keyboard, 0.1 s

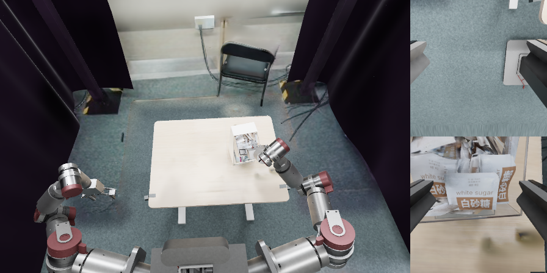R 220 1163 642, 1 80 60, 99 -11 12, 72. L -514 1178 380, 2 100 1, 100 -2 6, 82. Camera 1398, -2 85 52, 100 2 0

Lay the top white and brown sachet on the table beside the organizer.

R> a2 f7 x1
